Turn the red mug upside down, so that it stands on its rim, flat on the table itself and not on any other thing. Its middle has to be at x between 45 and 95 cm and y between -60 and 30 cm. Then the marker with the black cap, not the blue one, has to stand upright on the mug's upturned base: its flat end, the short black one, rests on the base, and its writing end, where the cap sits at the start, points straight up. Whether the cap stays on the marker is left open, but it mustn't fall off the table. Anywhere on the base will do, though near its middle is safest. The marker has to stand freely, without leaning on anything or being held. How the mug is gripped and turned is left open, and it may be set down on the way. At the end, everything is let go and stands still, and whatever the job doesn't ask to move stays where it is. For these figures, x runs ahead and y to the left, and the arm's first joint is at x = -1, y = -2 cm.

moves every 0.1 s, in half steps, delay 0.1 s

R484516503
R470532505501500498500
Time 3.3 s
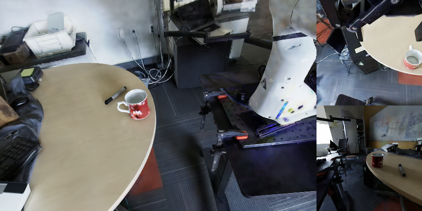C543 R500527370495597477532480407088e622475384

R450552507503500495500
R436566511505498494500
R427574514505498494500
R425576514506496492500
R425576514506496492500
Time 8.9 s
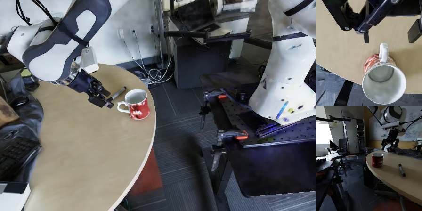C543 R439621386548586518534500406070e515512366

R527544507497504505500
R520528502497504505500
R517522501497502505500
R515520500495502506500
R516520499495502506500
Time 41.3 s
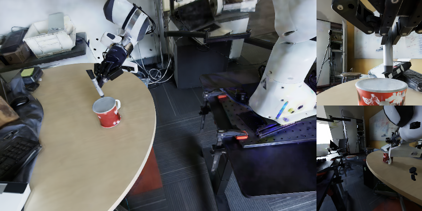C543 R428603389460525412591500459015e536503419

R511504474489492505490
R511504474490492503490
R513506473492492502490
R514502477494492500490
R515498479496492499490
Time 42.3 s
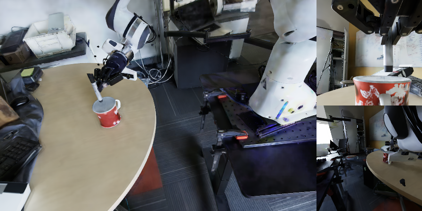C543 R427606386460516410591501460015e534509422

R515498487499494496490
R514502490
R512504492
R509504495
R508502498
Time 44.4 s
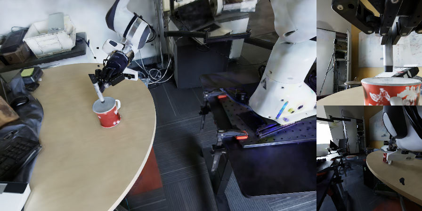C543 R430605385463516409593499462015e534508421

R498520499
R496520499
R494520500
R494518500
R494518500
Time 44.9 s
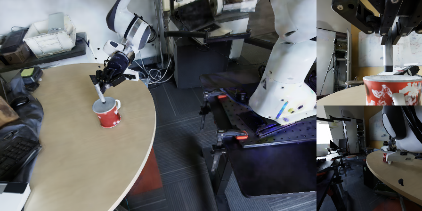C543 R430606384463517409593498462015e534508421

R492516500
R492516500
R492514500
R492514500
R492514500
R490510501
R490506503
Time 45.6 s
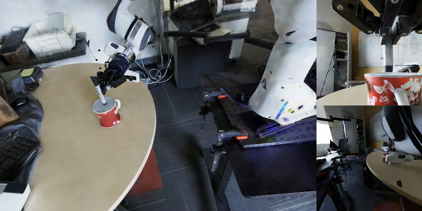C543 R431608384463516408593498462015e533509421

R490502503
R492500502
R496500501
hold
hold
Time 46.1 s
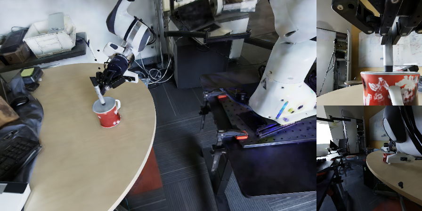C543 R430608385463516409593500462015e533510422

hold
R499502498502502499533
R499502498502502499533
R502502499502500499533
R504500499500500500524
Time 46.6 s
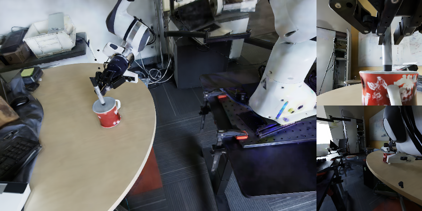C543 R429609385463517409593500462028e533510422

R508496506500500500515
R511494516500500500505
R519490536
R527484557
R536458577
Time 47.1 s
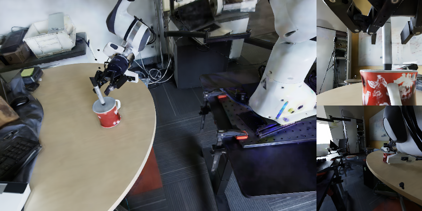C543 R430609386463518409593500462048e534510422

R540428586
R535404567
R526392544
R520416519
R520444502498498494500
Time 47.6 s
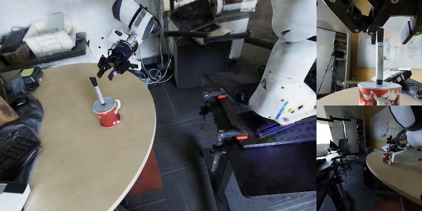C543 R433599399461517409592503461048e538506424

R522468496496498495500
R523482493496498495500
R521486494494498495500
R520484496496498495500
R516484499
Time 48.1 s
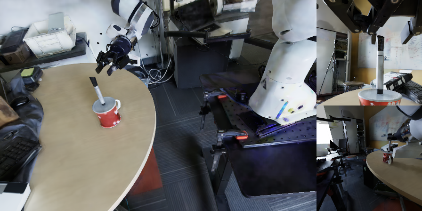C543 R434596399462517409592502462048e540503423

R511486503
R507490502
R502496499
hold
R498504499
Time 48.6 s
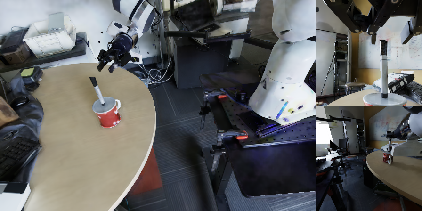C543 R436594399463517409593500462048e541501422

R498504499
R496504499
R496502501
R496502501
R496502501
R496502501
R496502501
R496502501
R496502501
R496502501
R496502501
R496502501
R496502501
R496502501
R496502501
R496502501
R496502501
R496502501
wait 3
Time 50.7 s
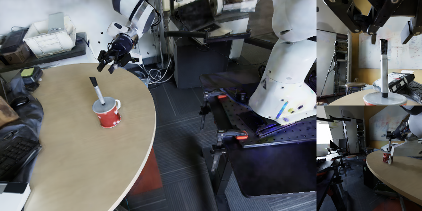C543 R435594399463517409593500462048e541502422

hold
hold
hold
hold
hold
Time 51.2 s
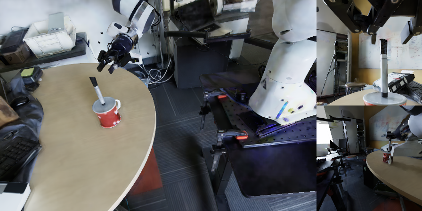C543 R435594399463517409593500462048e540502422

done
